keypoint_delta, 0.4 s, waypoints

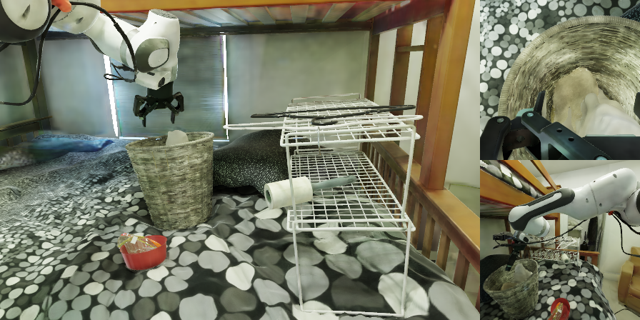R -264 203 1047, -21 89 39, 88 0 48, 89. Camera 506, -1 30 95, 100 2 0

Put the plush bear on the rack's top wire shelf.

R487640526514513480524518459
